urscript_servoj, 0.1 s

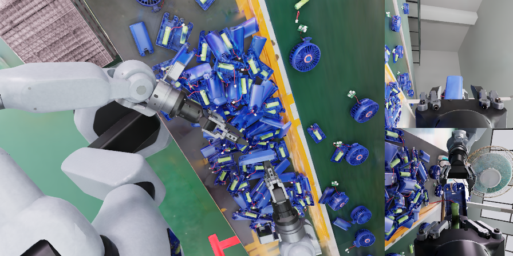R joints 17 27 -65 114 -28 31 0, 399 27 268, 10 95 -28, -9 29 95, 14. L joints 89 -30 -18 -117 -128 24 34, 369 101 253, 56 -79 23, -7 24 97, 60. Camera 320 470 753, -8 -48 -87, 89 -43 16
servoj([0.2983, 0.4730, -1.1431, 1.9827, -0.4885, 0.5397, 0.0007]) # right
rq_move(216) # right
servoj([1.5545, -0.5215, -0.3184, -2.0338, -2.2399, 0.4175, 0.5917]) # left
rq_move(85) # left

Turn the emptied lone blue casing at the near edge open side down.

servoj([0.2731, 0.4857, -1.1412, 1.9694, -0.4819, 0.5185, 0.0422]) # right
rq_move(255) # right
rq_move(83) # left
